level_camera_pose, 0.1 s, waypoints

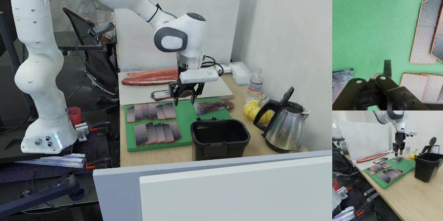R 75 591 897, -7 100 -1, -96 -7 -29, 66. Camera 741, 0 57 82, 100 0 0
R519648474493600499404493471066

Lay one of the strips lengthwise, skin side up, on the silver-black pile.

R513656489491600498402491480066
